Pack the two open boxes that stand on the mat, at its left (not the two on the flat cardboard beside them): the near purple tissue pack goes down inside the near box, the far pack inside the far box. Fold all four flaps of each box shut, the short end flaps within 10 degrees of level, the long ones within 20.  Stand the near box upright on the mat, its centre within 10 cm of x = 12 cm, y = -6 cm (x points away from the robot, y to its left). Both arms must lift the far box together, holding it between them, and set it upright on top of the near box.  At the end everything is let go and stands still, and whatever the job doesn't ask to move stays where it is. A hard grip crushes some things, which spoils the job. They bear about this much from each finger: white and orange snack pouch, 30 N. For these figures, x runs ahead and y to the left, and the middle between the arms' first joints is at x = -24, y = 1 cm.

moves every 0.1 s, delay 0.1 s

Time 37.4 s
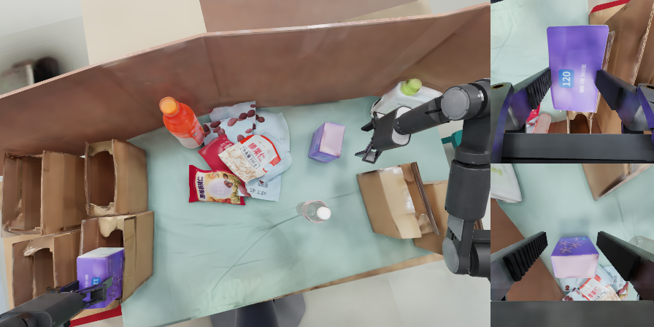C583 R586688285500600501472501404073e612636216 L411664194500600501400500497059e366629151

L514501495
L514501495
L514500495
L509500496
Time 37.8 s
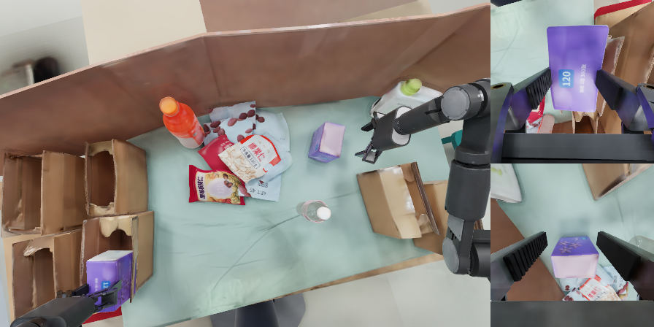C583 R586688285500600501472501404073e612636216 L416664192500600501400500497059e369630152

L498502502
L490503506
L487503506
L487502506
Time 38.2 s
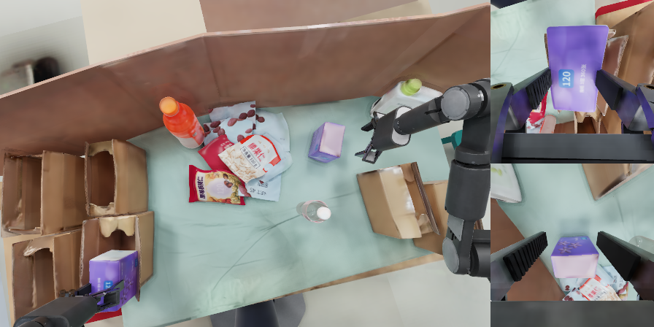C583 R586688285500600501472501404073e612636216 L415665193501600500400501498059e368630152

L487502506
L487503507
L492502505
L497507501
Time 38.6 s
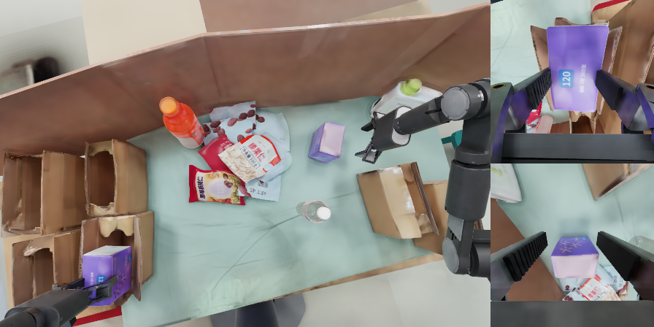C583 R586688285500600501472501404073e612636216 L410666196500600500400500498059e366630150

L499512500
L499514500
L499515499
L499514499
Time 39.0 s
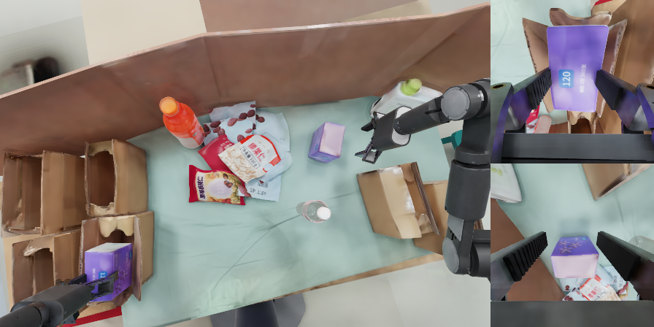C583 R586688285500600501472501404073e612636216 L410671196500600501400500498059e365631148

L499514499
L500515500
L500513500
L499513499
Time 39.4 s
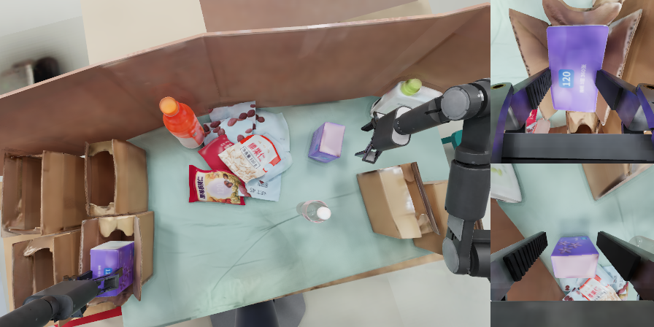C583 R586688285500600501472501404073e612636216 L410676197500600501400500498059e365634145

L500514499
L500514499
L500514499
L500515499
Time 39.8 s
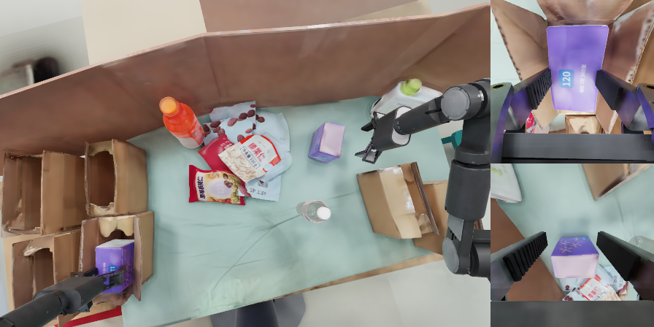C583 R586688285500600501472501404073e612636216 L410682197500600501400500498059e364636143

L500515499
L500515499
L499514499
L500514498
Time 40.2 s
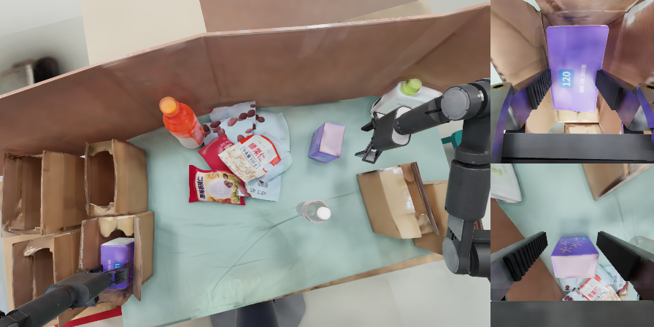C583 R586688285500600501472501404073e612636216 L410688197500600501400500498059e364638141

L500514499
L500515499
L500515499
L500514499
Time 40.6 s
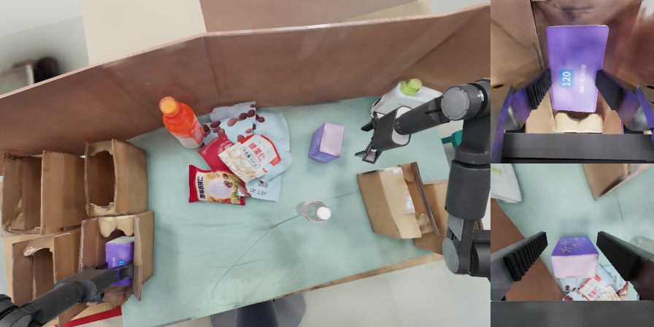C583 R586688285500600501472501404073e612636216 L410694197500600501400500498059e364640138

L500514499
L501512499
R499500500500498499500 L506507497499499500500
R498500500500496499500 L511502495499498500500
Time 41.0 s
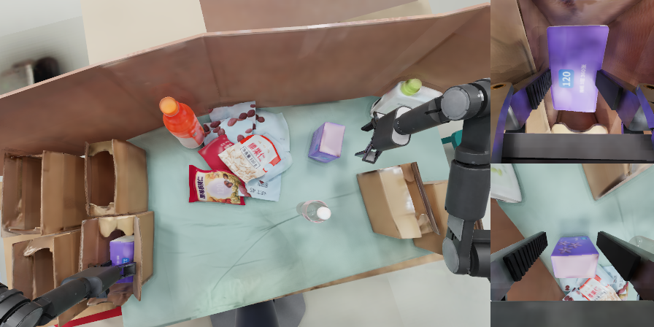C583 R586688285501600501473501404073e612636216 L411699197500600500400500496059e366642137

R498500500500495500500 L513500496
R498500500501495499500 L515501496500499500500
R499500500501495499500 L515501496500498500500e512508501
R498501500500495499500 L515501496500498500500
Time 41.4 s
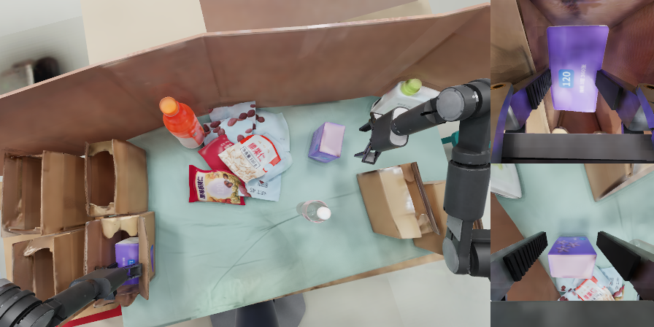C583 R585688284502600501479502402073e612636216 L415699195499600500400499494059e368644138

R498501500500496499500 L516501496
R498500500501496499500 L513500496500499499500
R499500500501496499500 L513500496500498500500
R499500500500495499500 L514500496
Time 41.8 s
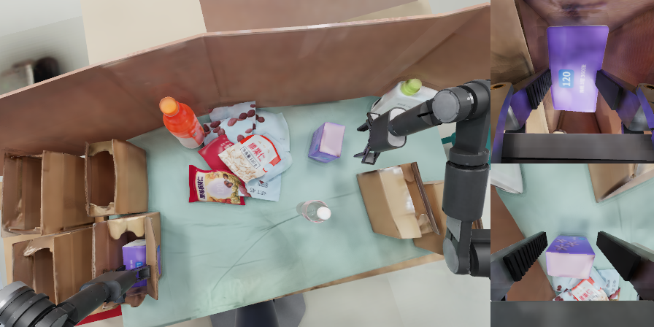C583 R584688284503600502485503401073e612636216 L421699193500600500400500490059e372646138

R498500500500495499500 L515500496500499500500
R498500501501495499500 L514501496500498499500
R499500500500495499500 L515501496500498499500
R499500500500496499500 L514500496
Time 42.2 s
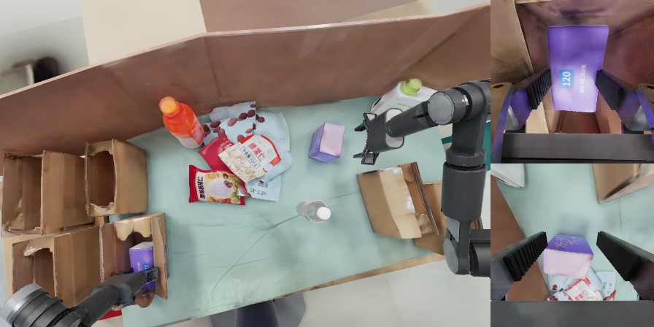C583 R583688284504600503492503400073e612636216 L427699192500600500401500487059e376647140

R498500501501496499500 L515500496500499500500
R498500500501495499500 L514500496500498500500
R499500500500495499500 L514500496
R499500500500496499500 L514500497500498500500
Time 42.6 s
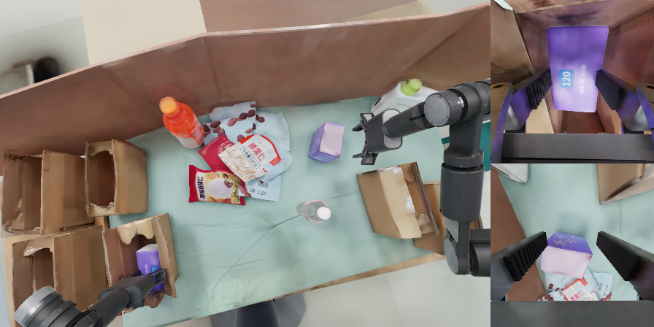C583 R582688284504600504499504400073e612636216 L432699190500600500401500485059e380649141

R498500500501496499500 L515500497
R498501500500495499500 L515501496500499500500
R498500500500495499500 L515501496500498500500
R499500501501495499500 L515500496
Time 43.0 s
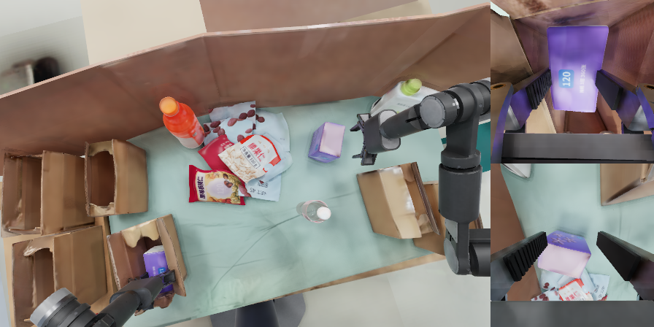C583 R581689284505600504505504400073e612636216 L438699189500600500402500482059e384650142

R499500501501495499500 L515500496500499500500
R499500500500496499500 L514500497500498500500
R499500500500496499500 L514500498
R499500500501496499500 L515500499
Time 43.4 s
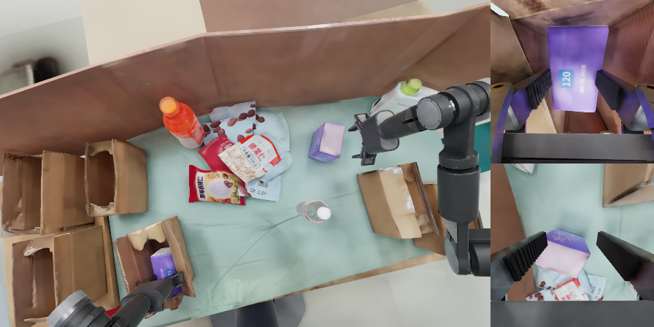C583 R581688284506600505512504401073e612635216 L444699188500600501402500480059e388651143

R498500500501495499500 L515500499500499499500
R499501500500495499500 L515500499
R499501500500496499500 L515500499500499500500
R499500500500496499500 L515500499
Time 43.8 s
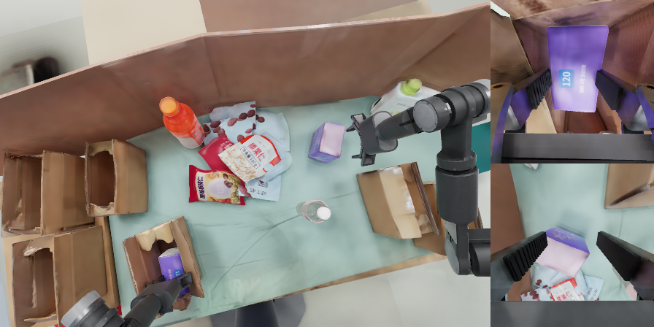C583 R580689284507600506518505402073e613635216 L450699188500600501402500478059e393652145

R498500501500495499500 L515500499500499500500
R498500501501495499500 L515500499
R499500500501496499500 L515500500
R499500500500495499500 L515500502
